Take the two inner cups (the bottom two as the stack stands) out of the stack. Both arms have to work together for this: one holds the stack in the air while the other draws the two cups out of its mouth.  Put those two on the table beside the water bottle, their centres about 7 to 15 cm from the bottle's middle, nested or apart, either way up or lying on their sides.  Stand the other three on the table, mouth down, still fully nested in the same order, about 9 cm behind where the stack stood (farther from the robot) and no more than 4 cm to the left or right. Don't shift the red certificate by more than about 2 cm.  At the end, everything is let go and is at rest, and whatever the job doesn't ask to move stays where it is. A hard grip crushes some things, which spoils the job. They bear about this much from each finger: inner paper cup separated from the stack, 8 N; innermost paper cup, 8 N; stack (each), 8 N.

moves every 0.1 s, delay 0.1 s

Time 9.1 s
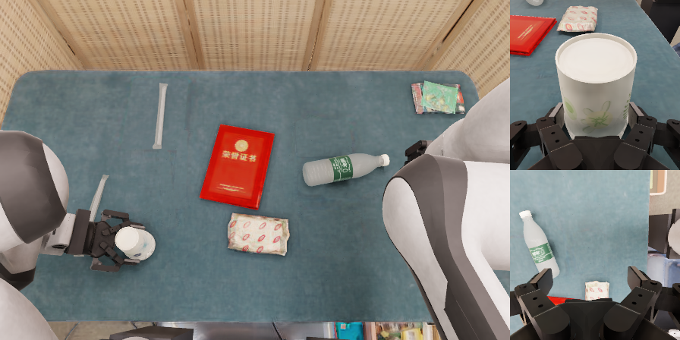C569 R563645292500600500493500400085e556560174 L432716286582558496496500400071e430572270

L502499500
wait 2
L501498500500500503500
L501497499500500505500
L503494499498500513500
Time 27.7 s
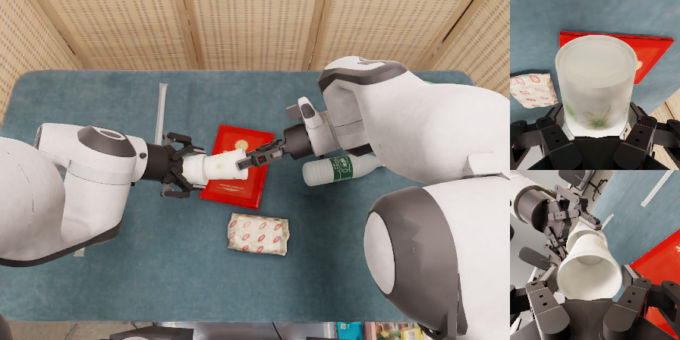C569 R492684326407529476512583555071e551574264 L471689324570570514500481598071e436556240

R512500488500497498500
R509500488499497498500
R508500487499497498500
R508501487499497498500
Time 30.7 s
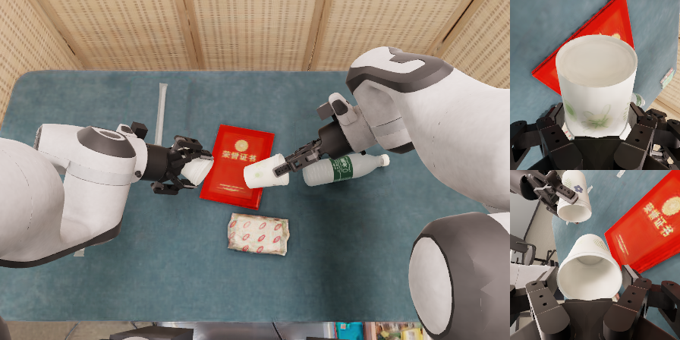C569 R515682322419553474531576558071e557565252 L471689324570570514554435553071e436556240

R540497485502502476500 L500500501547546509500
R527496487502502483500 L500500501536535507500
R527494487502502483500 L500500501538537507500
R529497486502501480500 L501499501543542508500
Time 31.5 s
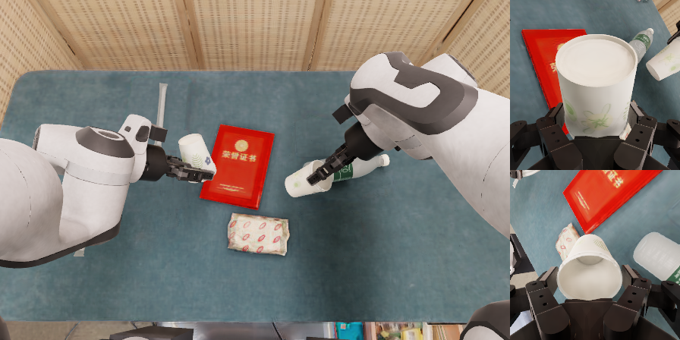C569 R536682318448582476558554561071e558558238 L471689324570570514562449440071e436556240

R530504486503502478500 L496501499528527505500
R530504485503502477500 L491502497518518502500
R527505485503502477500 L478504492514513500500
R524506486503502478500 L467507488513513499500
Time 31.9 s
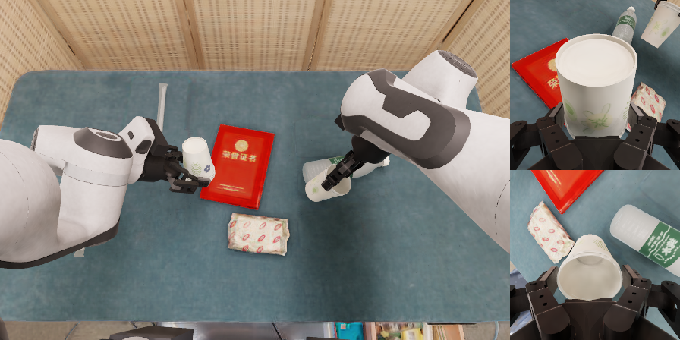C569 R546684316467592478568539562071e559556233 L470689323571569514547469417071e435556240

R516505488503502484500 L468507489511510498500
R512506489502502486500 L464510488510510498500
R511508490502501486500 L463514488511510498500
R511509490502501485500 L462517488511511498500
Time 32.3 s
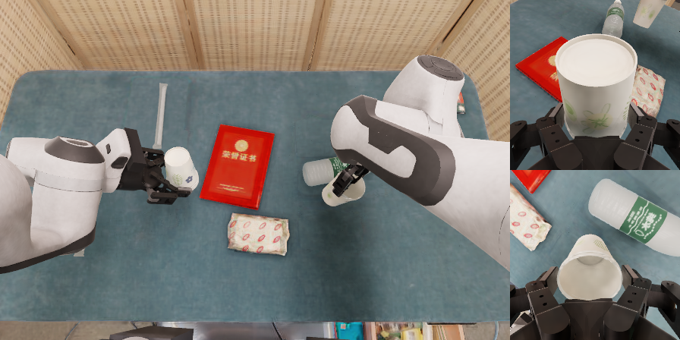C569 R554686314488597480575522562071e559555230 L458691318574566514535480408071e432556240

R510510491503501484500 L460523487510511499500
R508511490503501484500 L459529488510511499500
R508512490503501484500 L459533489509511499500
R508519490502502488500 L460539490508510499500
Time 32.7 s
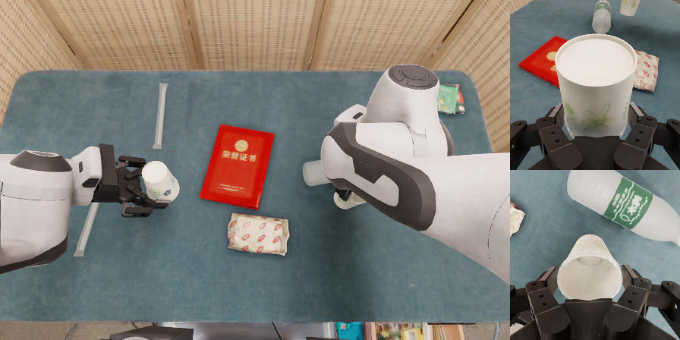C569 R558689313506598483577507563071e558555230 L447694313577562514524492403071e429557244

R508524491502502492500 L462541493506509500500
R508527493501501495500 L465540497505508500500
R507526495500501496500 L472535500503507500500
R506524497 L478534503501505501500
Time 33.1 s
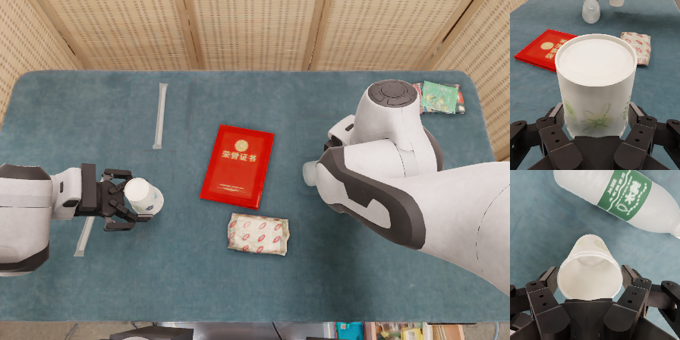C569 R560694311512598485578500563071e558555231 L438701308579560514517500402071e427560252

R505520499 L483532504500503501500
R505517499 L487529504
R505515499 L489527505
R504513499 L490525506
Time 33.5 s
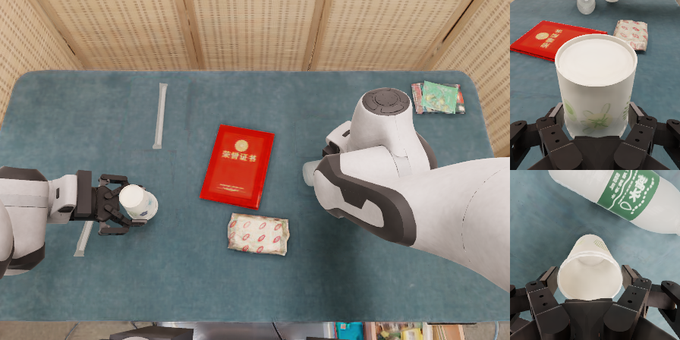C569 R561698310513598484578500563071e557556234 L435706307579560512515500401071e426563257

R504512499 L490523507
R504511499 L492523508
R504511499 L493523509
R504511499 L495523509
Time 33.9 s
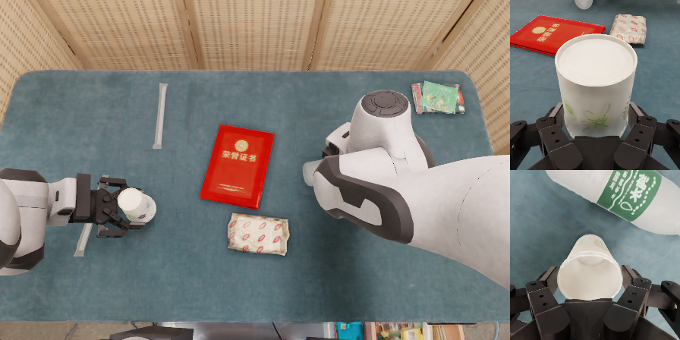C569 R561699310513598484578500563071e557557235 L433709306579561511514500401071e425566261

R503510499 L496521510
R503509499 L497519510
R503508499 L497517511
R503507499 L498515512
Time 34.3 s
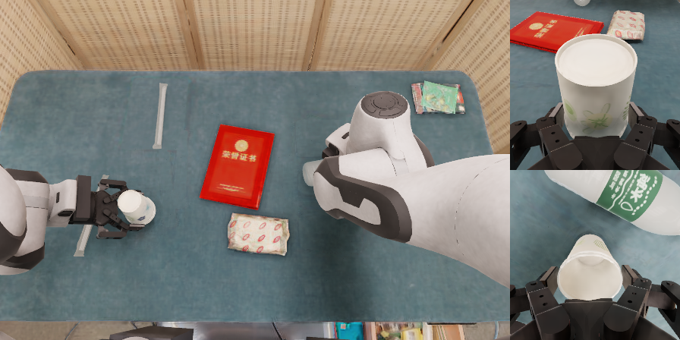C569 R561700310513598484578500563071e557557236 L432711306579561510513499401071e425567262

R503507499 L498515512
R503507499 L498514512
R502505499 L498514509
R500503499 L498513504
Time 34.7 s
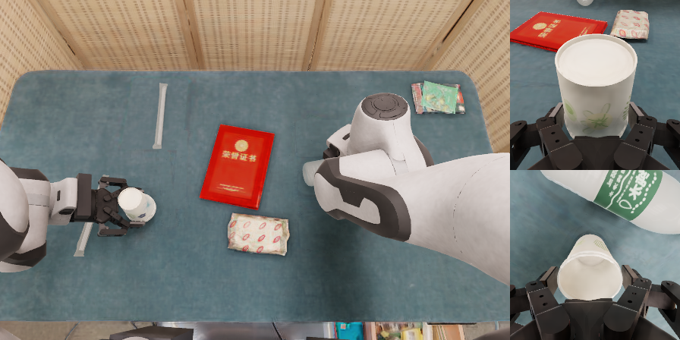C569 R562702310514598484578499562071e557557237 L432712308579561512514501401071e425568264

L499510501
R498499500 L499505499
R498499500
R498499500 L500496500
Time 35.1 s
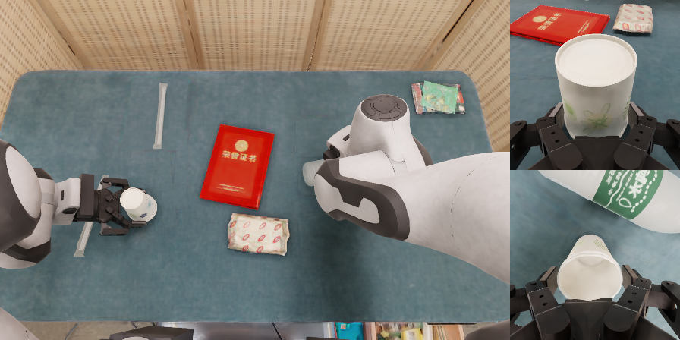C569 R562702310514598484579499562071e557557237 L432716309579561511514499401071e425571268

L500495500
L501495500
L501495500
L501495500
L501495500
L501495500
L501495499
L501496499
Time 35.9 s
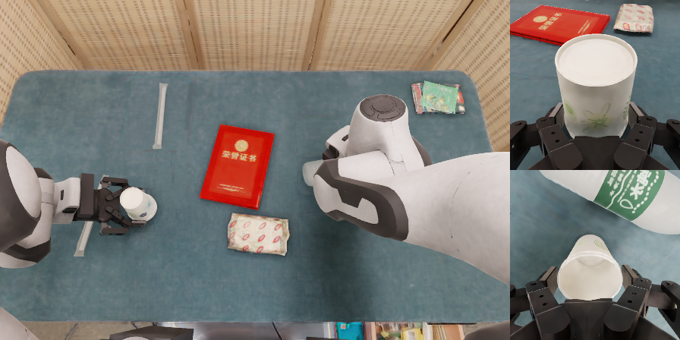C569 R562702310514598484578499562071e556557237 L432715309579561511514500401071e425571268

L501498497
L501499496
L500500496
L499501498
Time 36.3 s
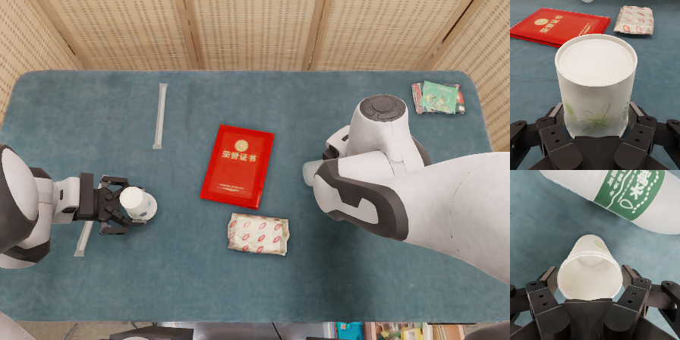C569 R562702310514598484578499562071e556557237 L432714309579560512515500401071e425570267

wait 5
L500504500
L500507500
L500510500
L500512500
R500499500500500501514 L501512500
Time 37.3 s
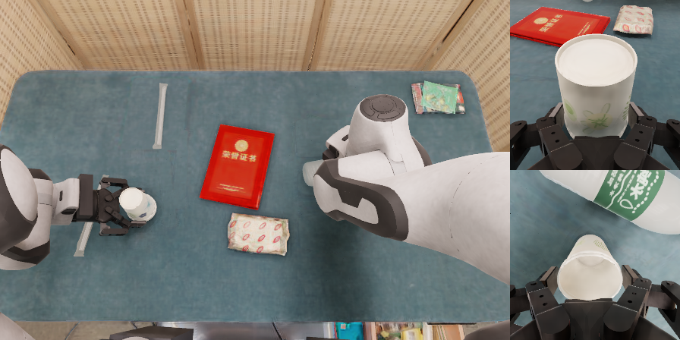C569 R562702310514598484578499562071e556557237 L432714308579561512515500401071e425570267

R500499500500500501514 L501512500
R500499500500500501514 L501512500
L501512500
L501512500
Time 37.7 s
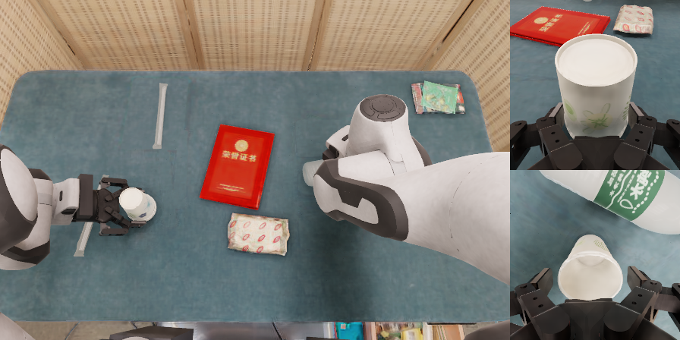C569 R562702310514598484578499562085e556557237 L432715308579561512515500401071e425570267

L501511500
L500509501
L499506502
L498502504
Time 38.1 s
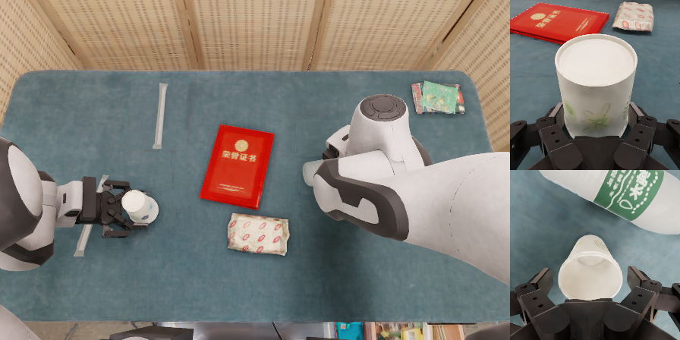C569 R561702310514598484579499562085e556557237 L432718308579561512515499401071e425571269

L498500504
L499498503
L500497501500501499514
L501498500500501499514
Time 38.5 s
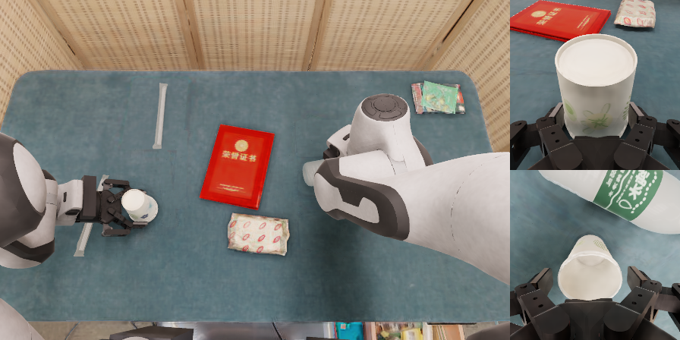C569 R562702310513598484579500562085e557557237 L431718309578561512515500401072e425572270

L501498499500501499513
L501498498
L501499498
L500499498
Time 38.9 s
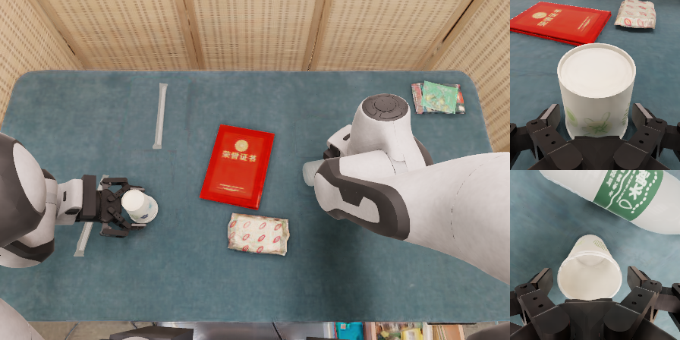C569 R562702310513598484578500562085e557557237 L432718309579561512515500401085e425572270

L500499498
L500500498
L500500498
L500500498
R499494500 L500500498
R498489501 L500500498
R496474503 L496497498
R495462506 L493495497
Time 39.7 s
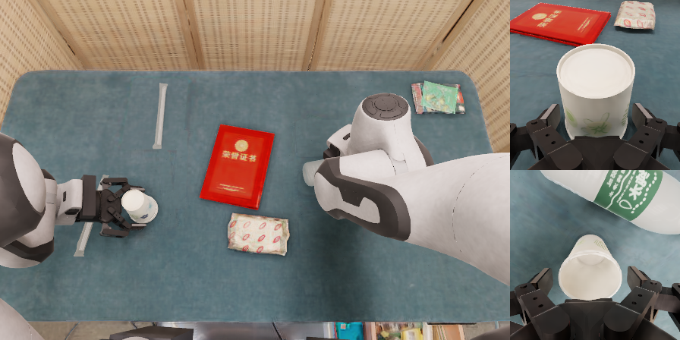C569 R561701310513598484578500562085e557557236 L432718309579560511514500401085e424572270

R496465507 L493494498
R496466508 L485487499
R496471507 L478481499
R498482505 L475477499
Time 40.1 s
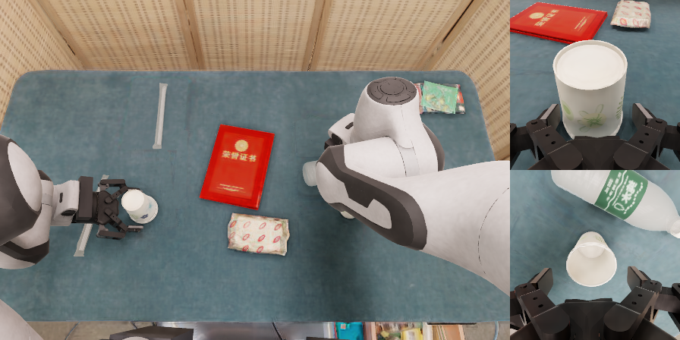C569 R560690312513598484578500562085e558555229 L429717307579560510512500401085e423572269

R498490504 L476475500
R499497503 L481475501
R500500503 L487476502
R500500503 L491479502
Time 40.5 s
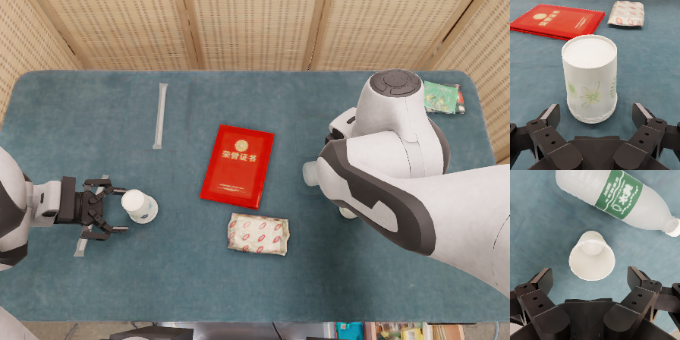C569 R560687312512598485578500562085e559554226 L422714306579560510512501401085e421571267

R500500503 L494480502
R500500503 L494482502
R500501503 L494482501
R500501503 L493482501499497500500
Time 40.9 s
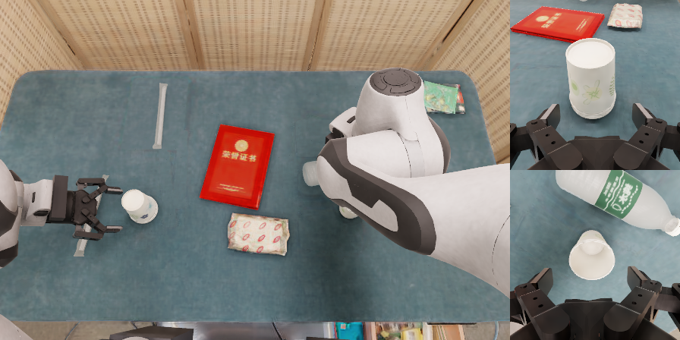C569 R560687312513598484578500562085e559554226 L420711306579560510512501401085e420570266

R500502502 L494483502499497500500
R500503502 L496484502
R499503501 L499486503
R499503501 L500487503
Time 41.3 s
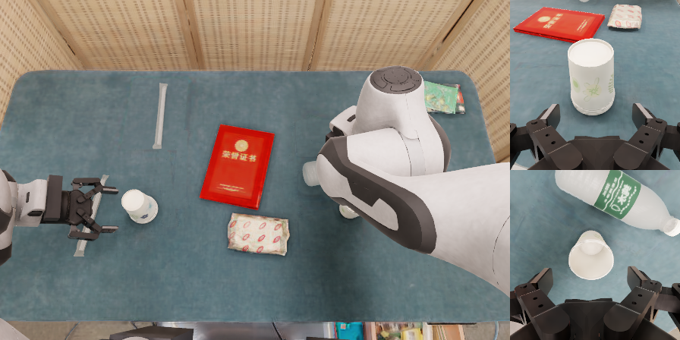C569 R560686312513598484578500562085e559554227 L418710306579560510512501401085e420569265

R500503501 L501488502
R500502501 L501488502
L501489502
L501491501
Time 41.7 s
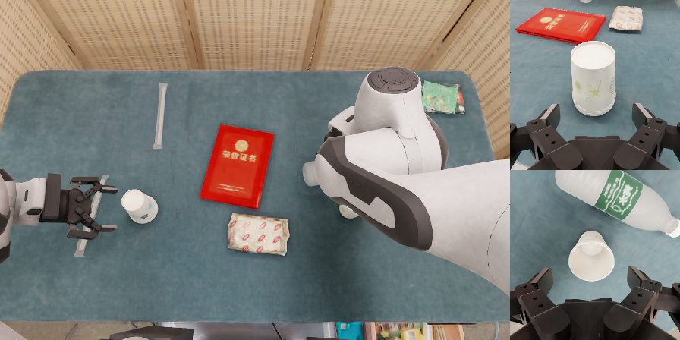C569 R560687312513598484578500562085e558554228 L418708307579560511514500401085e420568263

L502495499
L503499497
L503502496
L502503497
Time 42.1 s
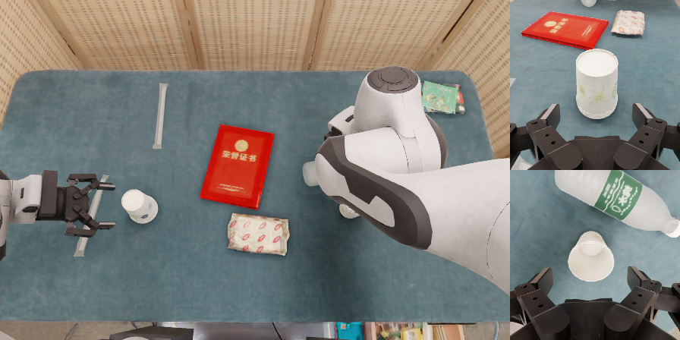C569 R560687313513598484578500562085e558554228 L418706307579560512515500401085e420567262

L501503499
L500502501
L499502501
L498502501
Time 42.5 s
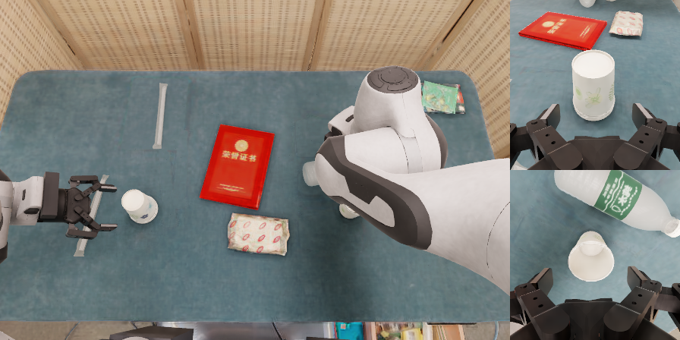C569 R560687313513598484578500562085e558554228 L419706306579560511514499401085e420567262

L498502501
L498502501
L499502501
hold
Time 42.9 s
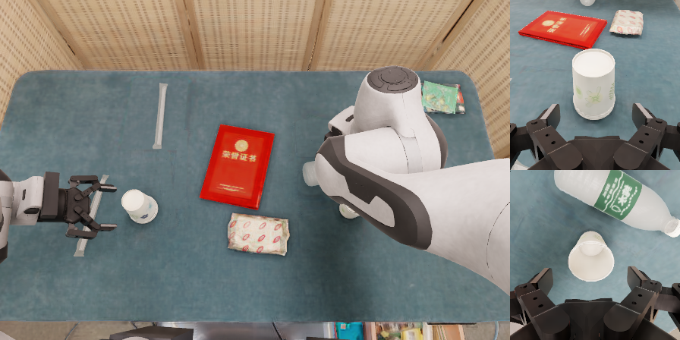C569 R560687313513598484578500562085e558554228 L418707306579560511515500401085e420567262

hold
hold
hold
hold
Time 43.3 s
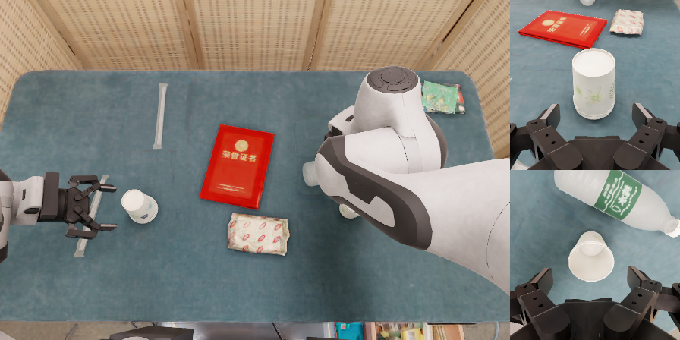C569 R560687313513598484578500562085e558554228 L418707306579560511515500401085e420567262

hold
hold
hold
hold
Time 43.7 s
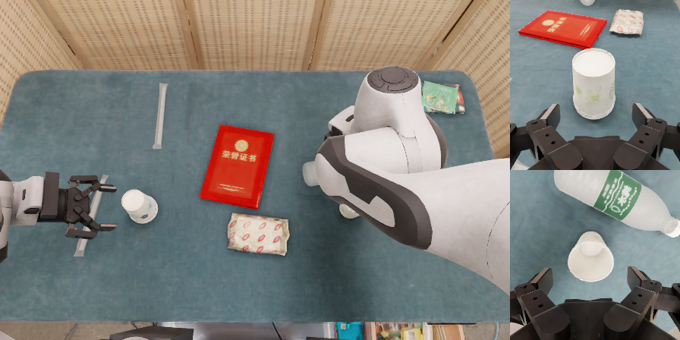C569 R560687313513598484578500562085e558554228 L418707306579560511515500401085e420567262

hold
hold
hold
hold
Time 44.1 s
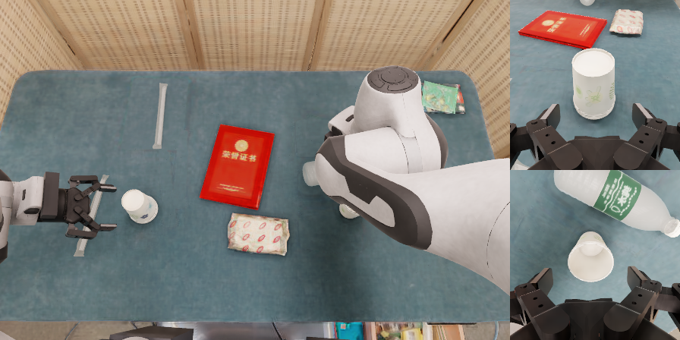C569 R560687313513598484578500562085e558554228 L418707306579560511514500401085e420567262

done
